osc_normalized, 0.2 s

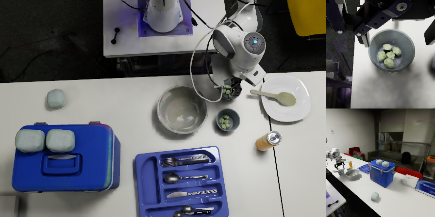R 354 275 117, 0 0 -100, 100 5 0, 87. Camera 789 0 1248, -28 0 -96, 1 100 -1

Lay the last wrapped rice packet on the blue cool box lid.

[0.005, -0.131, -0.008, 0.001, 0.001, -0.057, -1.00]
